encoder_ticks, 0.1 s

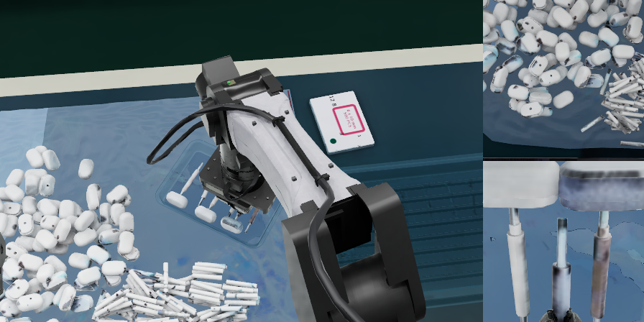R joints 16 135 112 -68 0 50, 435 -50 34, -1 0 -100, -57 -82 0, 5. L joints 13 78 99 -85 6 11, 274 229 312, 45 0 -90, 0 -100 1, 94. Camera 55 -13 805, 51 -5 -86, -9 -100 0
2234,3584,3328,1277,2047,2622,5,2197,2931,3172,1083,2119,2177,94

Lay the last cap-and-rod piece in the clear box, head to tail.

2235,3588,3321,1289,2049,2623,2,2197,2931,3172,1083,2119,2177,94
